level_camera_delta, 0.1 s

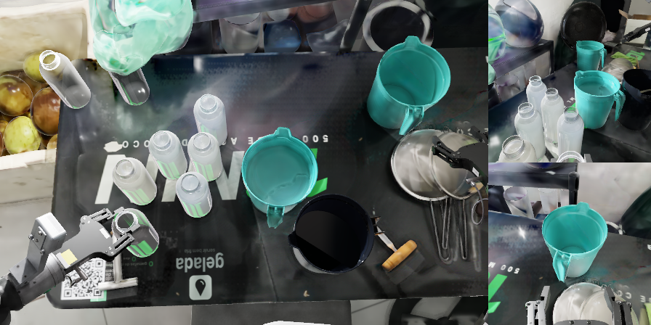R 410 899 323, -21 58 79, 97 1 25, 70. L -216 888 157, 67 46 59, 67 -3 -74, 36. Camera 1138, 0 96 29, 100 0 0

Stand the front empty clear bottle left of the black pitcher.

L581529490502516498464
